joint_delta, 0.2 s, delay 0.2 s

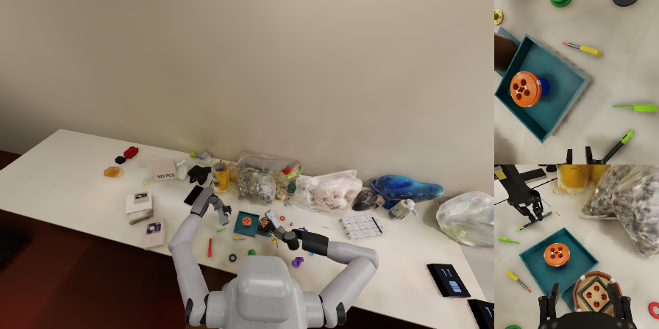R joints 75 56 -106 -118 87 14 -30, 446 -55 135, 61 46 -64, 60 -80 0, 70. L joints -70 30 81 -45 17 -54 -58, 541 180 65, 3 -35 -93, -39 86 -34, 19. Camera -42 72 1269, 65 -1 -76, 0 -100 2

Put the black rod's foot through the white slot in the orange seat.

R500500500500500500500499 L484498520469714445623499
